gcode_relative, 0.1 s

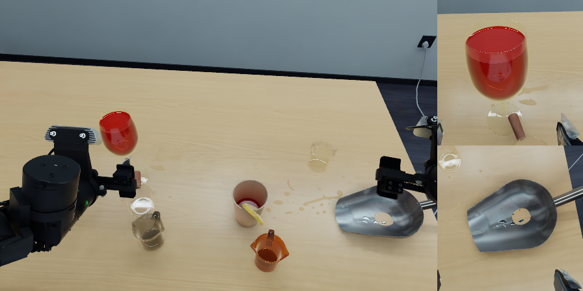R 273 -353 195, 49 -8 -87, -18 -98 -1, 87. L 301 187 179, 92 1 -38, 0 -100 -1, 87. Camera -30 -55 605, 68 6 -74, 9 -100 0

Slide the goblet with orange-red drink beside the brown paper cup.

T1 G91 G1 X0.0 Y0.0 Z0.0 A0.0 B0.0 C0.0 S87.6
T2 G91 G1 X0.2 Y3.4 Z0.8 A0.0 B-0.4 C0.1 S87.4
